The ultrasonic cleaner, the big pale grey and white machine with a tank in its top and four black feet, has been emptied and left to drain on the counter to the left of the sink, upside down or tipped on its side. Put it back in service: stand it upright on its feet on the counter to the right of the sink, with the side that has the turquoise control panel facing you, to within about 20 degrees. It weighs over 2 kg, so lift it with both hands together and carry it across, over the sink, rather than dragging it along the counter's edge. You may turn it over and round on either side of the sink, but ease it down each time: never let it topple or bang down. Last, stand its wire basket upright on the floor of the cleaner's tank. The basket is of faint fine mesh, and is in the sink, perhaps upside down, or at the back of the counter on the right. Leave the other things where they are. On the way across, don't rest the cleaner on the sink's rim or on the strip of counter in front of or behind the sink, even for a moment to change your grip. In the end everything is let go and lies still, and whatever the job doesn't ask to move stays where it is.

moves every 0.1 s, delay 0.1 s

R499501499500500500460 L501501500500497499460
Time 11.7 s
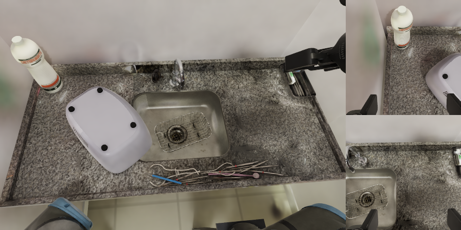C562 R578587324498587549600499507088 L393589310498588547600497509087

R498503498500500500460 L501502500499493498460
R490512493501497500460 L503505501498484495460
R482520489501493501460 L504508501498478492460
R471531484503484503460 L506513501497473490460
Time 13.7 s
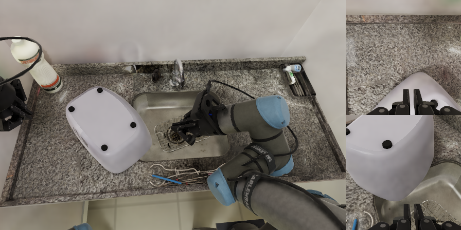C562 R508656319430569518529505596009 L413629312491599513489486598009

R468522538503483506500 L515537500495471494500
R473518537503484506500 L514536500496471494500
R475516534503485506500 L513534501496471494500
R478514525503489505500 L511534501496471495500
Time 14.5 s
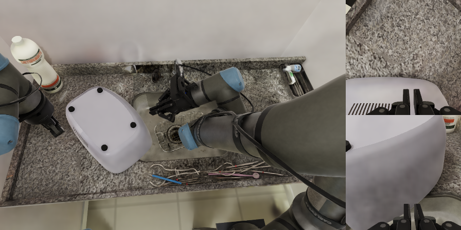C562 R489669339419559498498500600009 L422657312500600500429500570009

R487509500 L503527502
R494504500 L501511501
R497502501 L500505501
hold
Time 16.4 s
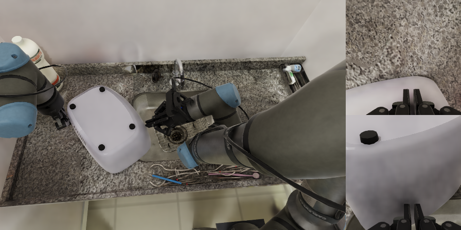C562 R487673327419559497497500600009 L420666326499600500457500590009

R497499484500498500500 L502501517500513499500
R496499484 L503501517500513500500
R495499485500498501500 L504500517500513500500
R495499484 L504501517499513500500
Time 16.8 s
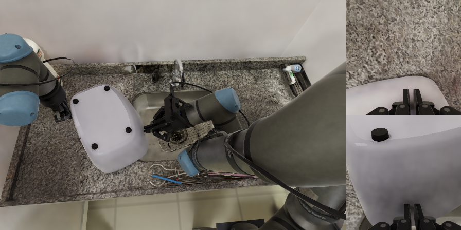C562 R486673321419559496495500600009 L421666332500600500472500596009

R495499485500498500500 L505501517499513500500
R495499485 L505501516500513500500
R496499487 L507501516500513499500
R496499487500499500500 L508501516500513499500
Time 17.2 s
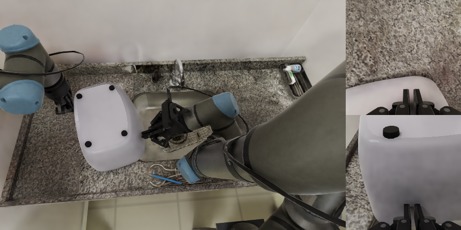C562 R484673316419559494493500600009 L422666339499600500489500599009

R496499489 L508501515499512499500
R496499490500498500500 L507501512499510500500
R497499493 L506501508499507500500
R498499494 L505501505500505500500
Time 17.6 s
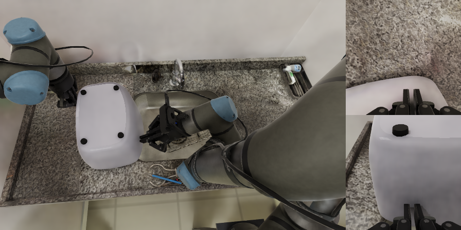C562 R483673313420559493492500600009 L424666344500600500503500600009

R499499497 L503501501
L502501500
L501501499
L501501499
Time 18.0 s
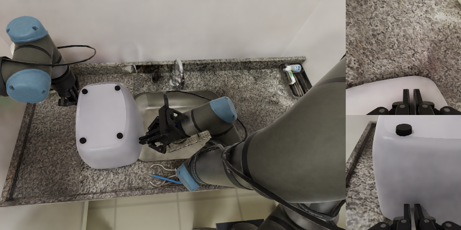C562 R482673311420559493491500600009 L424666345499600500506500600009

L501501499
L501501499
L501501499
L501501499
R502500501 L499501499
R505500502 L497501498
R511502507500500501535 L490500496500499500540
R515503510500499501535 L484499495500499500540
R518506515500499501533 L479496493500498501540
R518509518500499501519 L477494491500498501540
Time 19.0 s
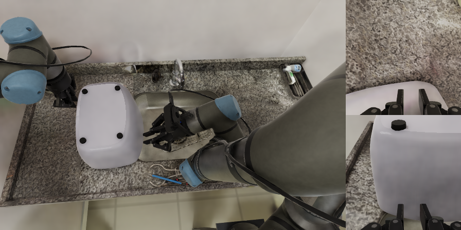C562 R486673314419558492490500600031 L421666344499600500505500600029

R517513520499499502506 L477491488499497502535
R514516521 L477489487499497502522
R510518520499499502500 L480486485500496502509
R507520521500499502500 L481484484500496502500
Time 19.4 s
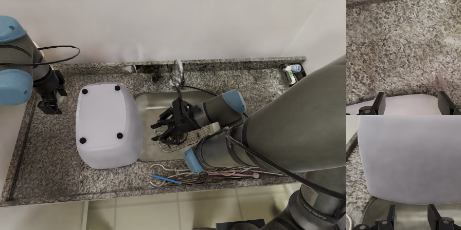C562 R492677321418556491489500599044 L412663340497600499501501600070

R503521519500498503500 L484483483500497502500
R501521518 L485482482499497502500
R497521515499499502500 L487481481500497502500
R494521514499499502500 L488480481500496502500
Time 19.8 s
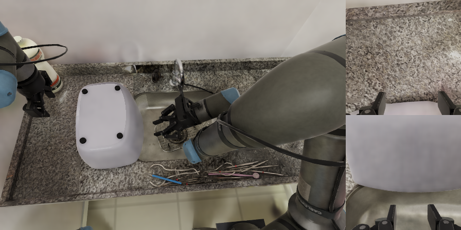C562 R493685329416554489487500599044 L406655333494600499496501600070

R488520512499498503500 L491479481500496503500
R484519510500498502500 L492478481500496503500
R479516505499499502500 L496479482500496503500
R475513502499499502500 L497481483500496502500
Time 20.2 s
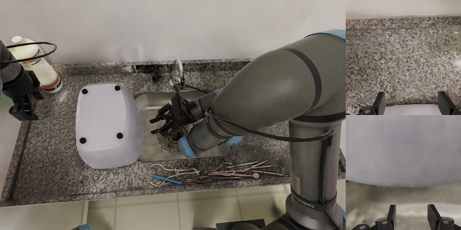C562 R487692333415551487485500599044 L403647327491600499492500600070

R473509499 L501485487500497502500
R471506497500499502500 L502487489500497501500
R478497496 L506488491500497502500
R484490497 L509488491499496502500
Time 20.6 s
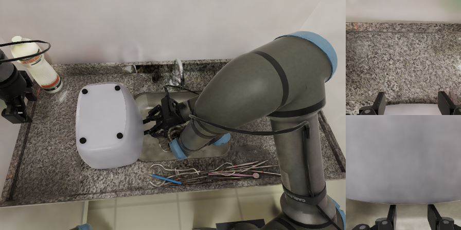C562 R479694333414549486484500599044 L403643323489599499488500599070

R493479499 L513490495500497502500
R495474499 L515493497500497502500
R497470499 L513496499
R496470498 L510497499
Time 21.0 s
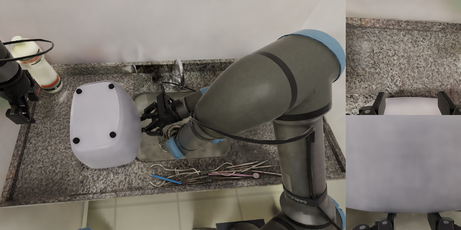C562 R476687332414549486484500599044 L408640321486599498484500599070

R494470498 L504498500
R493471498 L502499500
R491472498
R490472498
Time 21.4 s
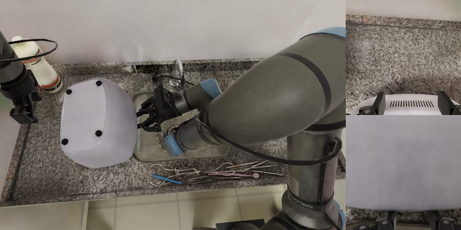C562 R474676332414549486484500599044 L409640321486599498484500599070

R488473498
R487473498
R486473497
R485474497
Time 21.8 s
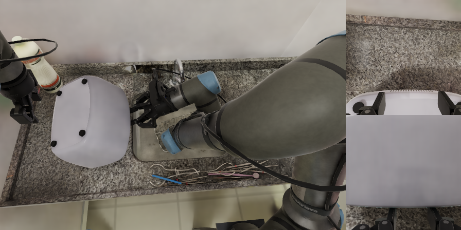C562 R470666331414549486484500599044 L409640321486599498484500599070

R484477497
R485481498
R489487498
R493491499
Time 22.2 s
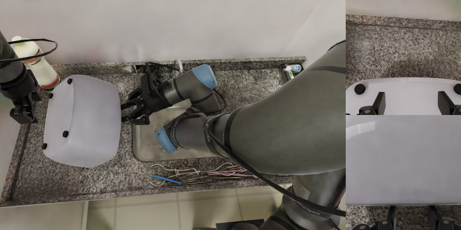C562 R464658330414548486484500599044 L409639321486599498484500599070

R497496499
R498498500
hold
hold
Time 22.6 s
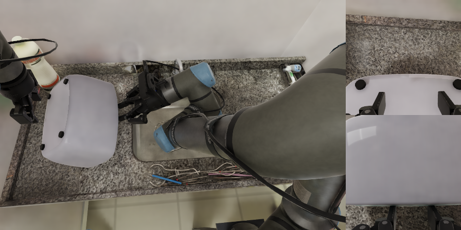C562 R463657330414548486484500599044 L409639321486599498484500599070

R497499499
R495496499 L501500500
R489490497 L502499500
R484485496 L503499499
R480482495 L503499500
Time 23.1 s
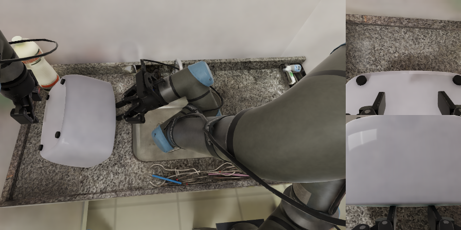C562 R461654330414548486484500599044 L410639321486599498484500599070

R480482495 L503499500
R495492498 L500500500
R509501501 L497500499
R521512503 L494501499
